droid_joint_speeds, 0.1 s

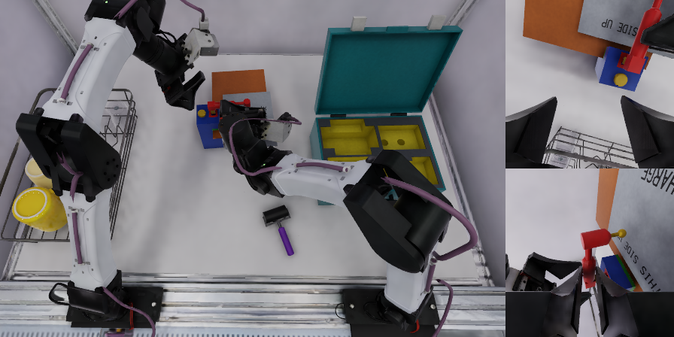R joints 49 117 70 27 42 102, 432 65 157, 96 9 -25, -25 -5 -97, 17. L joints -11 133 138 -78 27 55, 472 165 164, 17 -49 -85, -94 -35 1, 86. Camera -1 0 728, 43 0 -90, 1 -100 0

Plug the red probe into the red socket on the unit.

[0.00, 0.01, 0.00, 0.02, 0.00, 0.00, 0.98, 0.00, 0.00, 0.00, 0.00, 0.00, 0.00, 0.00]
